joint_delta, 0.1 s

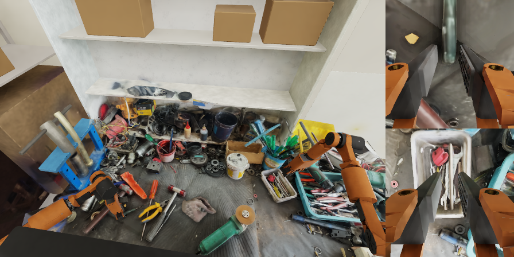R joints 143 -73 -101 -46 24 88 -25, 611 -385 142, 19 8 -98, 36 -93 0, 20. L joints -90 -69 126 -98 -17 85 22, 362 397 14, 0 0 -100, -85 -53 0, 26. Torso joints 408. Base. Head 8 44. Camera 55 10 927, 71 10 -69, 14 -99 0

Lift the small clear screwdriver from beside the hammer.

R500500500500500500500502 L497500501502495502503474 B500500501 E500500
